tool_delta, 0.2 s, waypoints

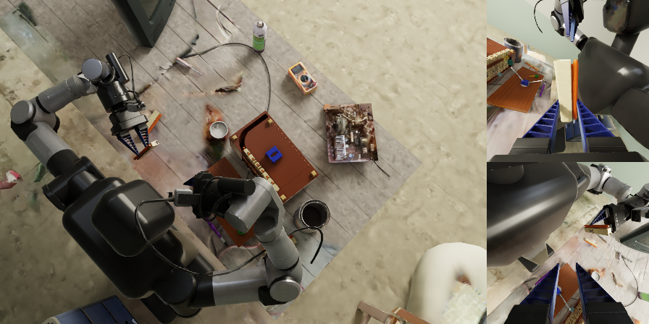R -172 1039 153, -71 68 18, 3 -23 97, 34. L -324 1119 291, 48 20 -85, -66 -56 -50, 35. Camera 1451, -1 97 22, 100 1 0

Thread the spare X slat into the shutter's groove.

R500500500500500500499 L510519505498507492465
